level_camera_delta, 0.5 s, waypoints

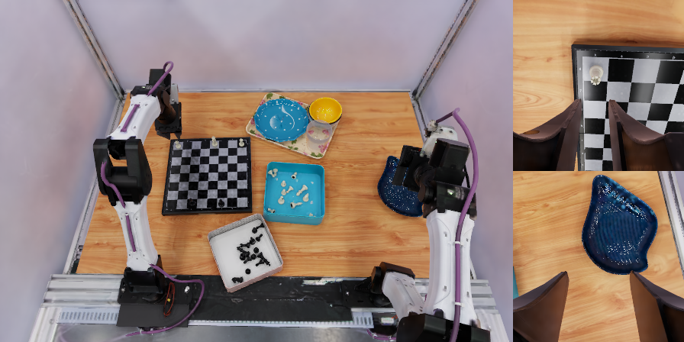R 387 737 416, 20 65 73, 97 0 -26, 60. L -286 864 650, -3 92 38, 100 1 6, 26. Camera 958, -1 86 51, 100 2 0

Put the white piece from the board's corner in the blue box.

R500500500 L499543510497503499501
